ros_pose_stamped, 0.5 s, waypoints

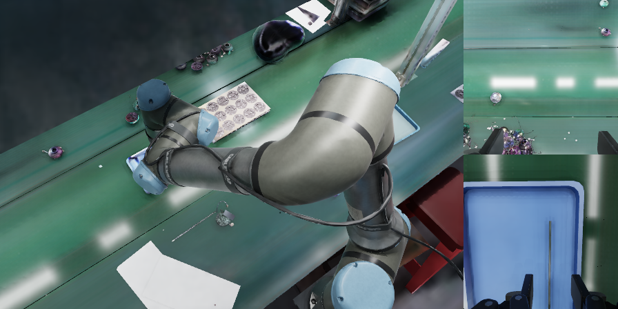R 584 -182 58, 0 0 -100, -100 0 0, 40. L 380 376 443, 50 0 -87, -2 -100 -1, 88. Camera 35 -21 1023, 41 -29 -86, -57 -82 0
right_pose: {position: {x: 0.5837, y: -0.1816, z: 0.0579}, orientation: {x: 0.706, y: -0.709, z: 0.000, w: 0.001}}
right_gripper: {position: 0.0397}
left_pose: {position: {x: 0.3799, y: 0.3758, z: 0.4432}, orientation: {x: -0.966, y: 0.009, z: -0.258, w: 0.000}}
left_gripper: {position: 0.0875}

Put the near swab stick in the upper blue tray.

right_pose: {position: {x: 0.4657, y: -0.1236, z: 0.0579}, orientation: {x: 0.708, y: -0.706, z: 0.001, w: 0.002}}
right_gripper: {position: 0.0399}
left_gripper: {position: 0.0876}
